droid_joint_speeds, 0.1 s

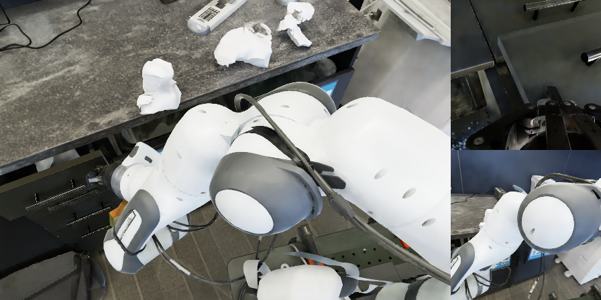R joints 46 72 13 -92 18 222 9, 486 603 -79, 59 57 -57, -40 82 41, 0. Camera 25 351 685, 51 -10 -85, -19 -98 0

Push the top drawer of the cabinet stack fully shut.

[-0.04, 0.14, -0.02, 0.29, -0.10, -0.12, 0.02, 1.00]
